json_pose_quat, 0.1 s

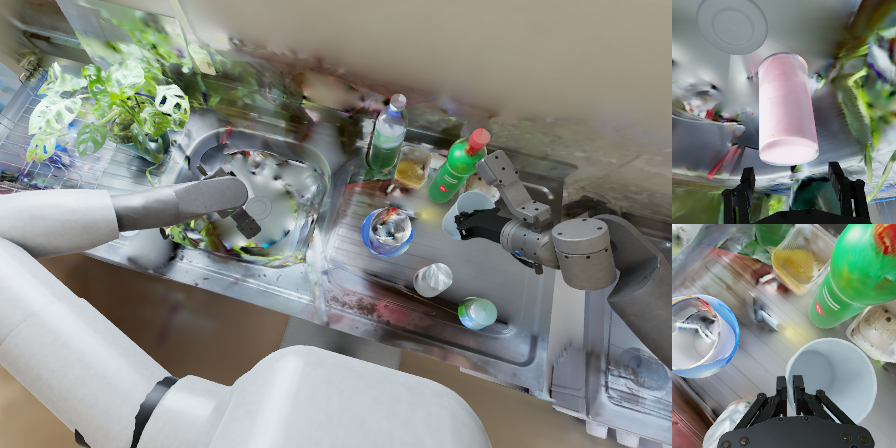R 420 -148 299, 40 38 -83, 70 -71 1, 6. L 391 427 167, 30 47 -83, -85 53 0, 71. Camera 141 38 923, 30 8 -95, 27 -96 0
{"right": {"position": [0.420, -0.148, 0.299], "rotation": [0.104, -0.886, -0.364, -0.268], "gripper": 0.006}, "left": {"position": [0.391, 0.427, 0.167], "rotation": [0.256, -0.463, 0.837, 0.141], "gripper": 0.071}}

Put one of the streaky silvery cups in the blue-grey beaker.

{"right": {"position": [0.421, -0.147, 0.317], "rotation": [0.102, -0.884, -0.365, -0.274], "gripper": 0.000}, "left": {"gripper": 0.072}}
